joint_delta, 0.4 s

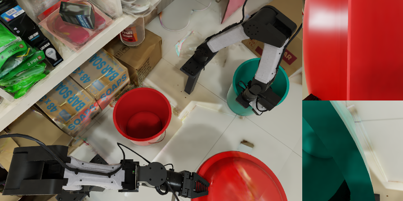R joints 177 120 47 -17 -14 2, -281 -389 218, -1 -22 -97, 10 97 -22, 7. L joints -138 83 28 49 11 92, -333 117 514, -86 -50 -11, 9 6 -99, 42. Camera -217 237 1163, 27 -31 -91, -75 -66 0

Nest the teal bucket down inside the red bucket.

R500495501500505500493 L500500500500500500495
